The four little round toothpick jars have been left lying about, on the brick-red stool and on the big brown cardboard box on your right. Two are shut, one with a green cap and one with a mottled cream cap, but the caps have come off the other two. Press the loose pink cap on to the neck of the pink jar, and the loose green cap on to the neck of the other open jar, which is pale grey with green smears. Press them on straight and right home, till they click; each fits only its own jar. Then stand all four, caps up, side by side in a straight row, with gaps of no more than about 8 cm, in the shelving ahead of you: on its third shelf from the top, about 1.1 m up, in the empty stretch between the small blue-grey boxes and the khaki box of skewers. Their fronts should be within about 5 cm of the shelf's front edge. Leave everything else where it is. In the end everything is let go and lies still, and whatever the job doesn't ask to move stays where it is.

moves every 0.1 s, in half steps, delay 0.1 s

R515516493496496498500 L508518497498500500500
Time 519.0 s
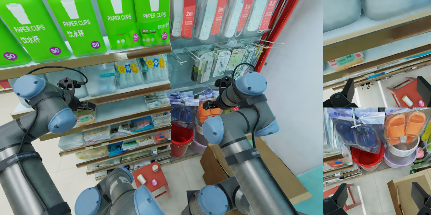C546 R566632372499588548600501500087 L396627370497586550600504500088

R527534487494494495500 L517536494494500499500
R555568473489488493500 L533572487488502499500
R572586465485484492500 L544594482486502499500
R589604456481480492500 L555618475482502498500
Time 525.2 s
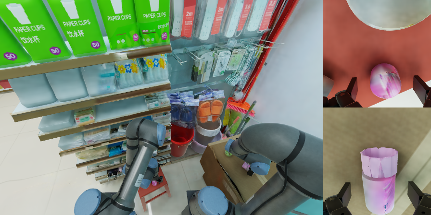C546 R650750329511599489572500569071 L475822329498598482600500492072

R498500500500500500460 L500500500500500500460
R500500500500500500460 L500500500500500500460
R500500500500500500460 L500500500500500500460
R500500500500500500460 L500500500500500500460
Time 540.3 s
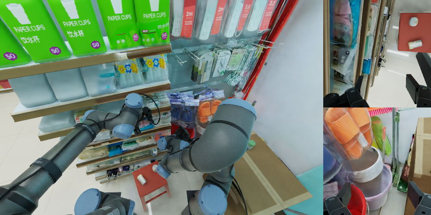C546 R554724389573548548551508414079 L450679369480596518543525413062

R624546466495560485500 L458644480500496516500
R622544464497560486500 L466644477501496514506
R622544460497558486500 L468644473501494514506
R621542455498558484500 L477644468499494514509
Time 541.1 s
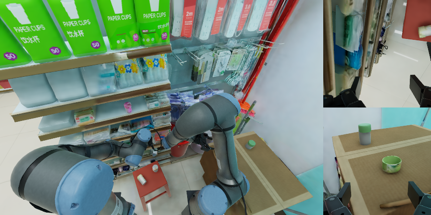C546 R598739374593533481480500402079 L441731359459590515542533416073

R568520462497534490500 L523638454490498537500
R547514472497522492500 L540634460489504547506
R534510479499516494500 L550630465491510553500
R515504489498508498500 L561616476492516558500
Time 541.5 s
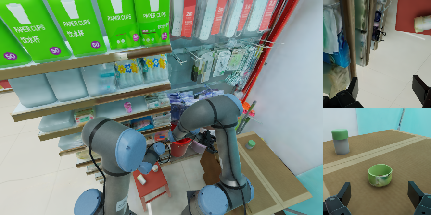C546 R609743368589527462461500408079 L446756352438578510534538414079

R507502495 L568604482494520558500
L579594494497524556500
L587592498495526554500
L590588505493526552500
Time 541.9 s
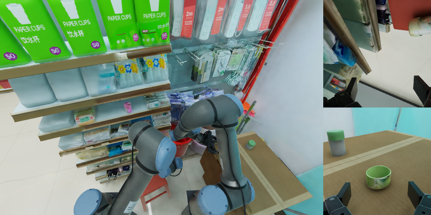C546 R611743367588526460459499409079 L459775349416552518507542410080

L592586507491524549500
L587582510487518547500
L581578512484512545500
L567574516478500542500
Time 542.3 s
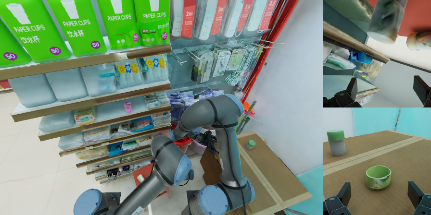C546 R611743367588526460459499409079 L476791351407526527482535408080

L557570517474494540500
L538560518472484536500
L527550517473482532500
L511536513477480526500
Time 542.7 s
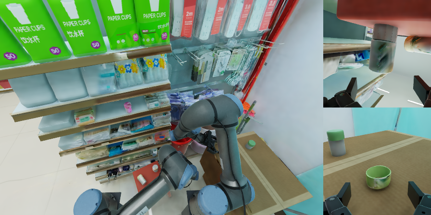C546 R611743367588526460459499409079 L486803354402506521481515403080

L505524511480480520500
L497514506487484515500
L498508504489488509500
L496504500495496506500
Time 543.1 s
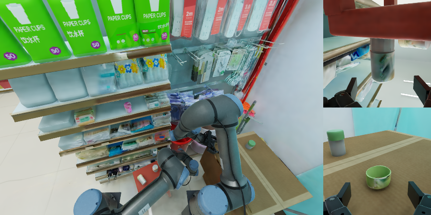C546 R611743367588526460459499409079 L487807356401496509490502400080

hold
hold
hold
hold
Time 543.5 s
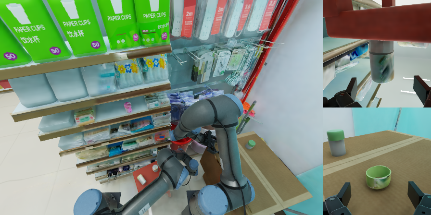C546 R611743367588526460459499409079 L487807356400495508492500400080

R515506493 L482502502
R529514487 L463502505
R546520478 L447502507
R548522477 L447500511
R544518478 L451500507
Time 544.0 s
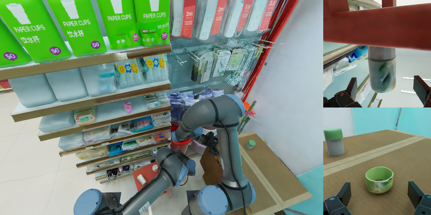C546 R616746364588526460459500409079 L480808356401494508492500400080

R538516482 L459498506
R529512487 L469498505
R523510488 L475498506
R513504493 L487498505
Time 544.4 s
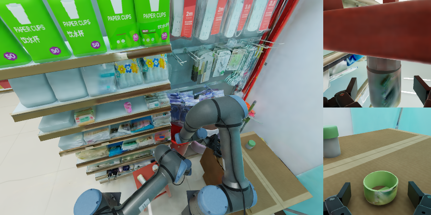C546 R623748361588526460459499409079 L473809357401494508492500400080

R505502494 L496496504
R500500498500500500460 L502498502500500498460
R500500498500500500460 L502498502500500498460
R500500498500500500460 L502498502500500500460
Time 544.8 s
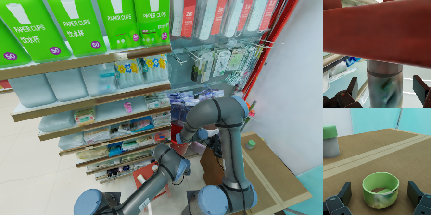C546 R624749361588526460458499409071 L472809357400495508492500400071

R500500498500500500460 L502496502500500500460
R500500500500500500460 L500498502500500500460
R500500500500500500460 L498500500500500500460
R500500500500500500460 L500500502502500500460
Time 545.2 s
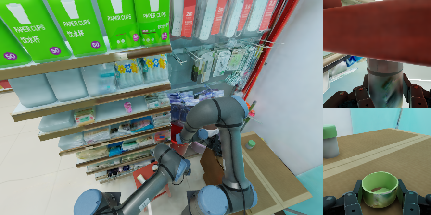C546 R624749361588526460458499409050 L472808357400495508492500400046

L500500500500500500460
hold
hold
hold
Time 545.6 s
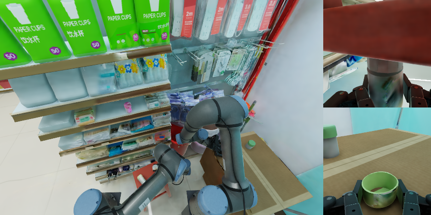C546 R624749361588526460458499409050 L472808357400495508492500400046

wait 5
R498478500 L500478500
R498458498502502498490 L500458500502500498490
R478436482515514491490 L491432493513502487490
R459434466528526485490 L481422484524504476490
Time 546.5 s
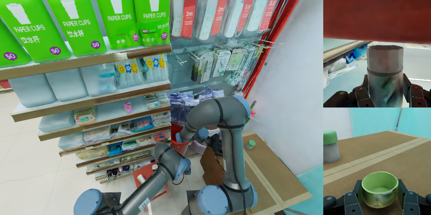C546 R623744360588525459457501410050 L471804357400495508492501400046

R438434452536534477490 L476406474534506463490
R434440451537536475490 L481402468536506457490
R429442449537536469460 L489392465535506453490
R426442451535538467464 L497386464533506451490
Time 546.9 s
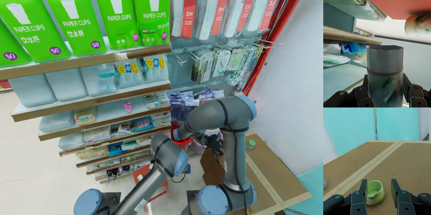C546 R613733352581524447442525423028 L467787352402516513491523403046

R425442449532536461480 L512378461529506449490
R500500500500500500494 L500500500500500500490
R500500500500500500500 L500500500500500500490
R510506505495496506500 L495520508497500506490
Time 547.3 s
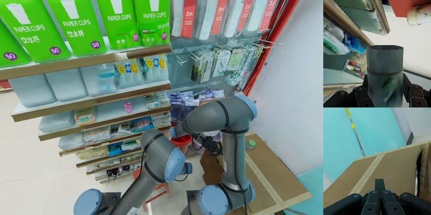C546 R605727346576520439437542435000 L468775349407531517494535406046

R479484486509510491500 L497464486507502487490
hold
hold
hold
